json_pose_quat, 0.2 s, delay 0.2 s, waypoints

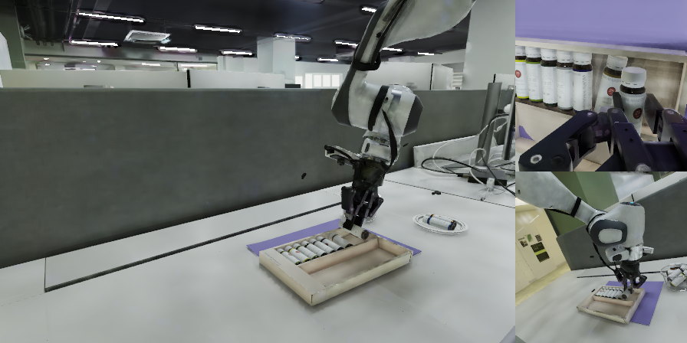R 588 -83 54, 6 37 -93, -7 -92 -37, 22. Camera 150 499 354, 80 -55 -22, -57 -82 -2
{"arm": {"position": [0.588, -0.083, 0.054], "rotation": [0.190, -0.981, 0.041, -0.021], "gripper": 0.022}}

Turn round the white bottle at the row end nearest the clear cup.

{"arm": {"position": [0.594, -0.080, 0.053], "rotation": [0.191, -0.980, 0.047, -0.012], "gripper": 0.000}}
